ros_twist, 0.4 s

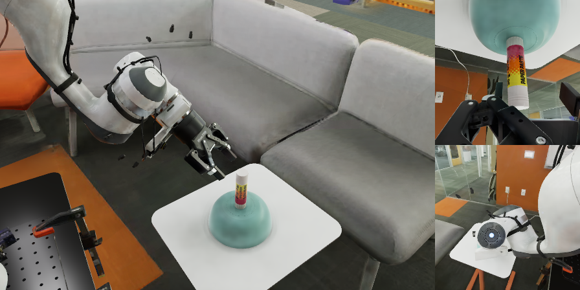R 560 71 173, 44 -58 -69, 81 59 2, 70. Camera 210 -475 744, 40 68 -61, 86 -51 0

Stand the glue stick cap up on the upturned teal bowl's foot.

twist: {linear: {x: -0.008, y: 0.005, z: 0.009}, angular: {x: 0.01, y: -0.01, z: -0.01}}
gripper: {position: 0.070}
